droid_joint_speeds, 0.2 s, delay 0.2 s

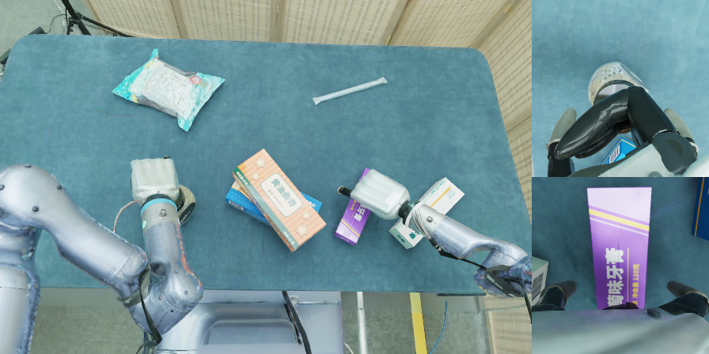R joints 38 -77 -5 -69 -107 55 -3, 370 -258 37, 0 0 -100, 47 88 0, 96, tips -12 75 130, -25 160 133, -25 77 86, -40 78 73, -56 70 69. L joints -77 -95 -20 -117 -22 113 57, 359 184 126, 0 0 -100, 99 11 0, 95, tips 11 69 133, 25 153 141, 32 71 98, 44 75 81, 57 70 67. Camera 145 -2 822, 35 -3 -94, 1 -100 4

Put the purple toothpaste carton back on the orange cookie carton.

[-0.01, -0.03, 0.00, 0.04, -0.01, 0.01, 0.01, 0.02, 0.000, 0.000, 0.000, 0.000, 0.000, 0.000, 0.000, 0.000, 0.000, 0.000, 0.000, 0.000, 0.000, 0.000, 0.000, 0.00, 0.00, 0.00, 0.00, 0.00, 0.00, 0.00, 0.00, 0.000, 0.000, 0.000, 0.000, 0.000, 0.000, 0.000, 0.000, 0.000, 0.000, 0.000, 0.000, 0.000, 0.000, 0.000]
